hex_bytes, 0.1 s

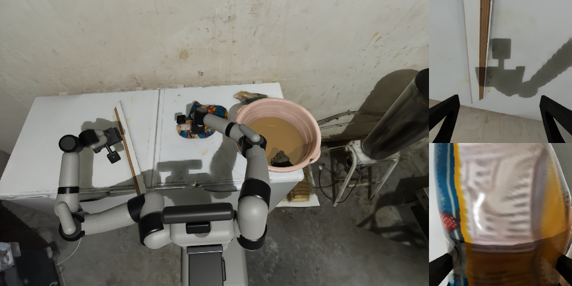R -117 1024 649, -17 98 8, 2 -8 100, 69. L -505 890 500, -22 91 34, -85 0 -53, 79. Camera 1073, -2 88 48, 100 2 0

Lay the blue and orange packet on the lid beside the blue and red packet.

8008008008008008000468008008008008008001D3
